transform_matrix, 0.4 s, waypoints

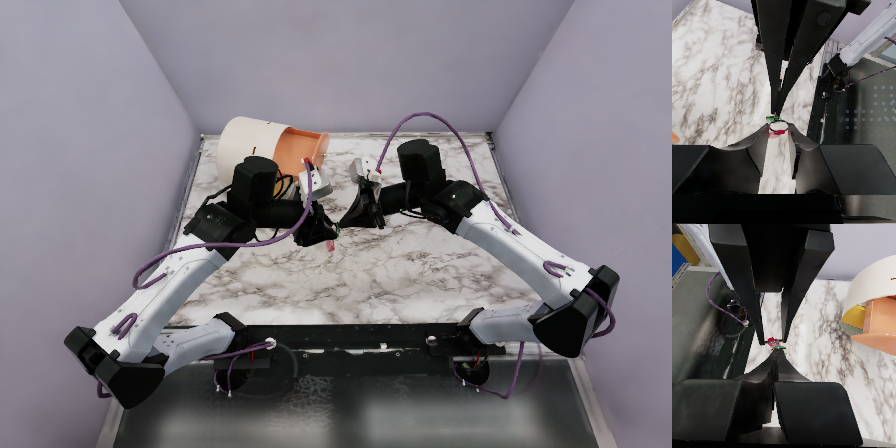R 207 21 298, -10 95 -29, 99 10 -2, 2. L 196 51 294, 18 -90 -39, -95 -27 18, 29. Camera -113 44 852, 49 -1 -87, -1 -100 0
right matrix: -0.012 0.995 -0.103 0.207 0.286 0.103 0.953 0.021 0.958 -0.018 -0.286 0.298; gripper: 0.002
left matrix: 0.266 -0.947 0.182 0.196 -0.339 -0.268 -0.902 0.051 0.902 0.179 -0.392 0.294; gripper: 0.029

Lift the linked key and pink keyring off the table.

right matrix: -0.006 0.993 -0.114 0.207 0.282 0.111 0.953 0.022 0.959 -0.026 -0.281 0.299; gripper: 0.000
left matrix: 0.323 -0.928 0.186 0.198 -0.323 -0.293 -0.900 0.051 0.890 0.231 -0.394 0.294; gripper: 0.015
